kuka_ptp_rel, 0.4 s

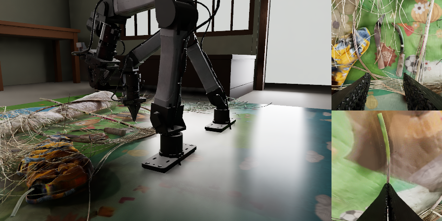R joints 19 118 83 -56 0 58, 353 -86 19, -2 -1 -100, -63 -77 2, 3. L joints -12 82 78 -65 -6 -16, 312 164 196, 36 3 -93, 8 -100 0, 52. Camera -342 826 277, 50 -85 -19, -86 -51 0

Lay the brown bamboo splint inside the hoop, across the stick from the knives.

R: GRIP(0.0)
L: GRIP(53.1)
